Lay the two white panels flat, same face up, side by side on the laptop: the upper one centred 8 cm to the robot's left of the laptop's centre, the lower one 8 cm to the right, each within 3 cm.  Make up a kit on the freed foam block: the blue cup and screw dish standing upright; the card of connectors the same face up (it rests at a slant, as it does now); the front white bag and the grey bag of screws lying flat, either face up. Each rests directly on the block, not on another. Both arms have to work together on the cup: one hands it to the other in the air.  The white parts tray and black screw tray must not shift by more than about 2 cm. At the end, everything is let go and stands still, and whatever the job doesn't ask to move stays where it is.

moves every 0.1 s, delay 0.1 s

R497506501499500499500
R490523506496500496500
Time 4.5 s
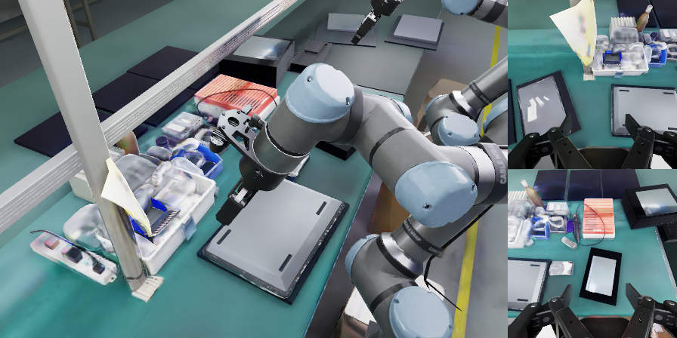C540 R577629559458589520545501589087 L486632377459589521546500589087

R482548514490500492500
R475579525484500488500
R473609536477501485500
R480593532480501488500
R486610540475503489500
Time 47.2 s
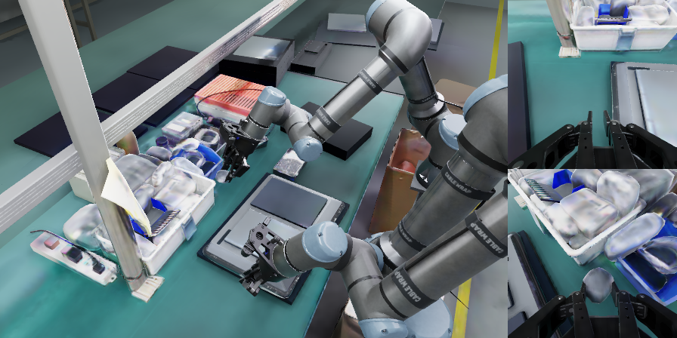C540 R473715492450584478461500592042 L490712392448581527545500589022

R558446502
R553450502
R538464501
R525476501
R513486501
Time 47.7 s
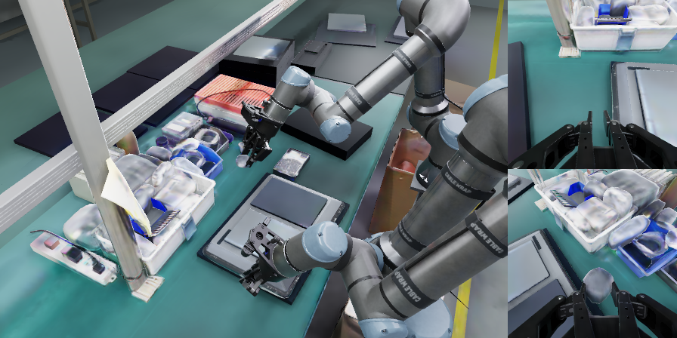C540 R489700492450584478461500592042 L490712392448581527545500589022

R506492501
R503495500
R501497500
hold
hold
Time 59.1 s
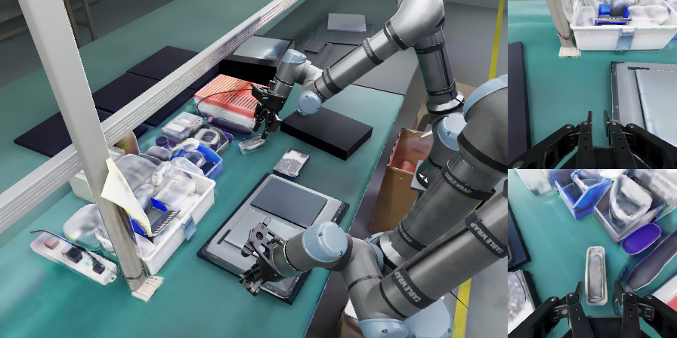C540 R500721555460589478451500587056 L490712392448581527545500589022

R490521494
R490521494
R491519494
R491518494
R493515495
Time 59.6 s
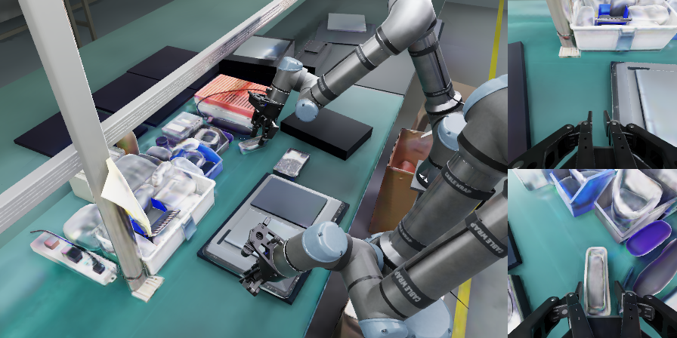C540 R497727553460589478451500587056 L490712392448581527545500589022

R494512496
R496508497
R498505498
R499502498500500500460
R499501499500500500460
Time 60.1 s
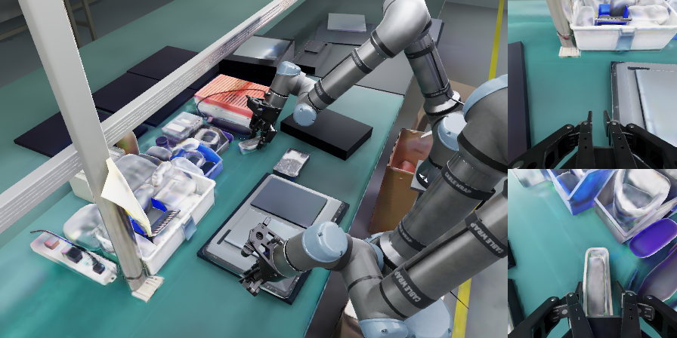C540 R495730553460589478451500587056 L490712392448581527545500589022

R499501499499500500460
hold
R500500499500499500460
R500500500500500500466
R501500500500500499466
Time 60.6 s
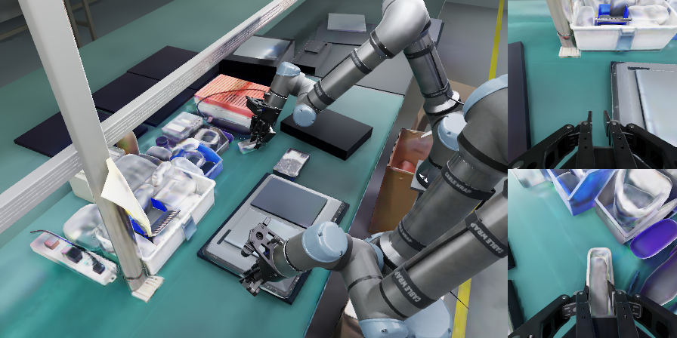C540 R495731552460589478451500587034 L490712392448581527545500589022

R501500500500500499466
hold
hold
hold
hold
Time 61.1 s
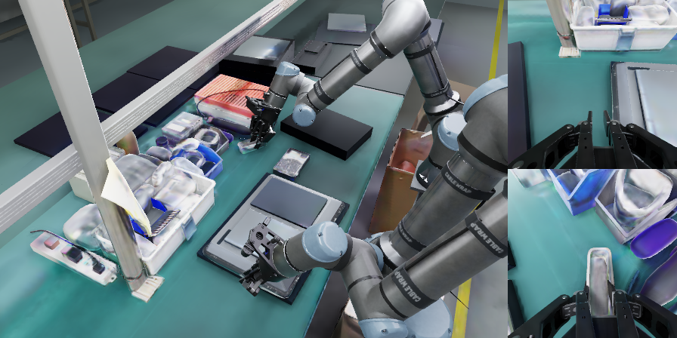C540 R495731552461589478451500587034 L490712392448581527545500589022

R502492501
R504484502
R506471503
R508460503500501501490
R514449499500506501490
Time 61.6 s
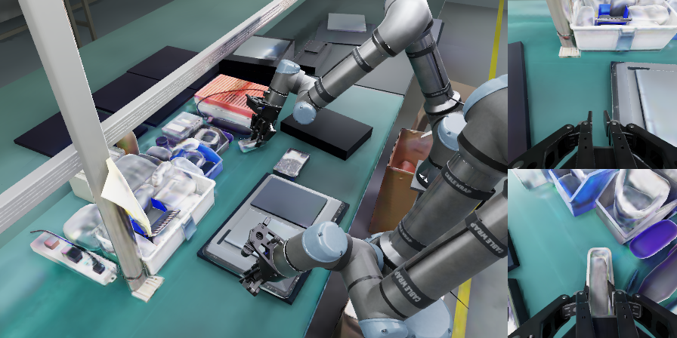C540 R496728552461589477451501587034 L490712392448581527545500589022

R520442494500510501490
R527437487500515500490
R531433481500519500490
R531437479500520500490
R530441479500520500490
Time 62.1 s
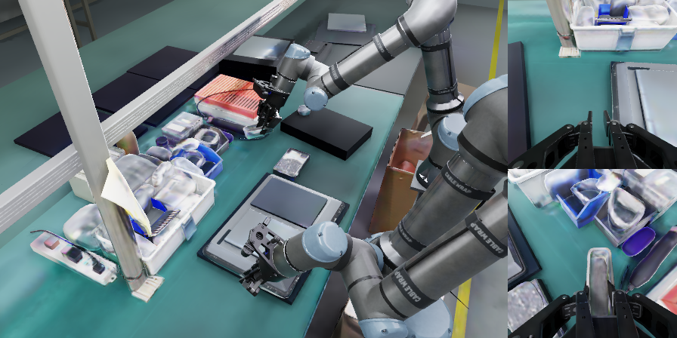C540 R502711550459589482461501592034 L490712392448581527545500589022

R523457485500515500490
R515472490500510500490
R509484495500505501490
R505492497
R502496499
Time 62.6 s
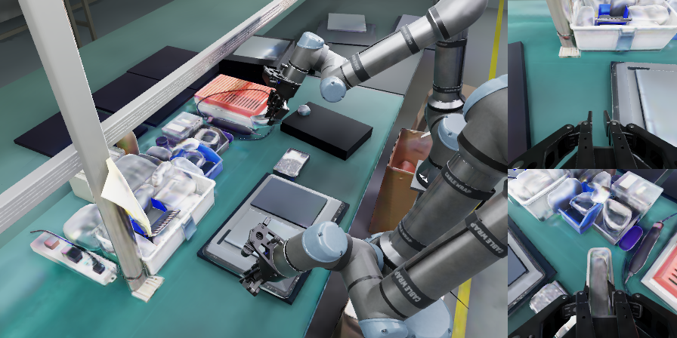C540 R508699546457589488474501597034 L490712392448581527545500589022

R501498499
hold
hold
hold
hold
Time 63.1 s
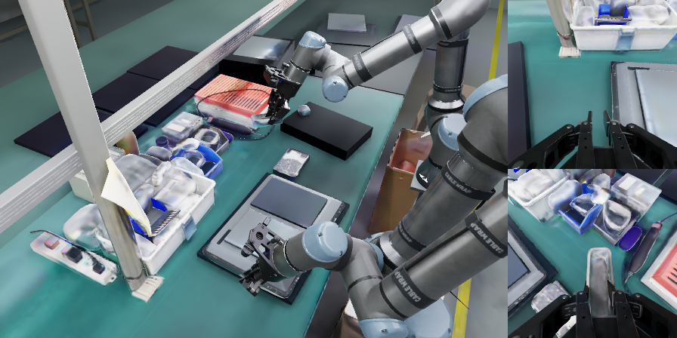C540 R509698546456589488475500597034 L490712392448581527545500589022

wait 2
R506502510500504499490
R523505535500514498490
R549510569500528498490
R580515602500544498490
R572513589500539499490
R595515603501548499490
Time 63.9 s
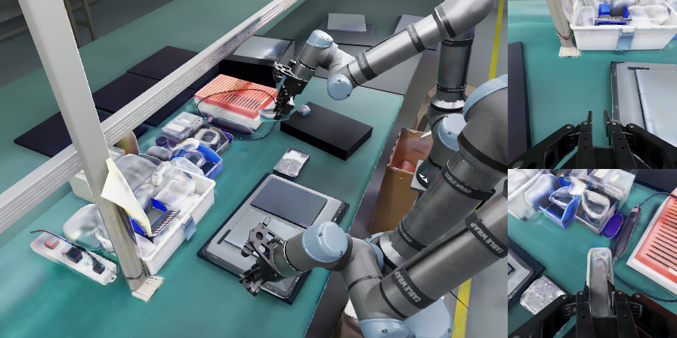C540 R518700559456590497494500600034 L490712392448581527545500589022

R574511575500536499490
R595513584501543500490
R609513585501547501490
R590511567501539501490
R592510561501538502490
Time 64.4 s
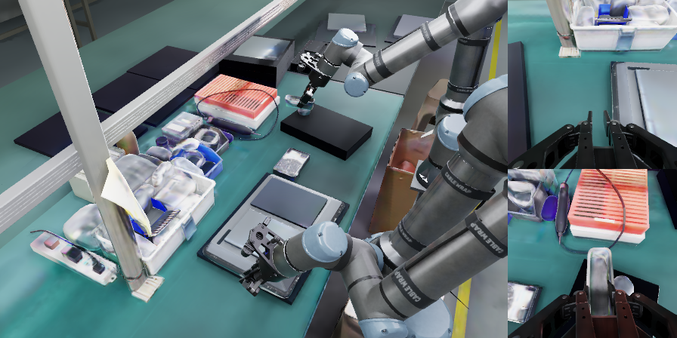C540 R544704586459590517537500593034 L490712392448581527545500589022

R574508545500531501490
R554505531500522501490
R535503519500514501490
R519502511500508500490
R510501505500504500490
